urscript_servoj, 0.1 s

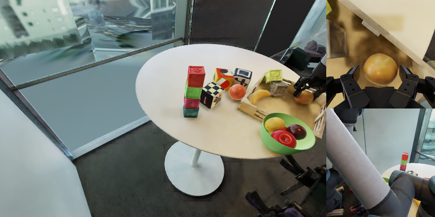R joints -235 -70 114 -134 -90 -16, 413 -352 45, 0 0 -100, -63 -78 0, 72. Camera 334 467 507, 57 -39 -72, -57 -82 0
servoj([-4.0980, -1.2203, 1.9926, -2.3424, -1.5699, -0.2731])
rq_move(40)

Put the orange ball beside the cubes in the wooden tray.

servoj([-4.0962, -1.2494, 1.9772, -2.2971, -1.5699, -0.2743])
rq_move(37)
